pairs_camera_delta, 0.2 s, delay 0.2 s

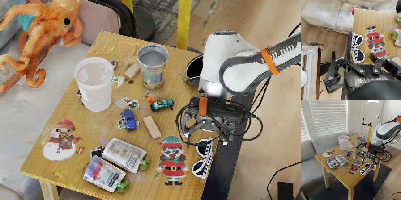R 154 141 1407, -12 92 36, -97 -18 14, 88. Camera 1195, 0 -63 -78

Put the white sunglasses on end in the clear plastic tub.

position x=+0 y=-1 z=+0 rotation rx=-0.1 ry=+0.1 rz=+0.1 grip=-2
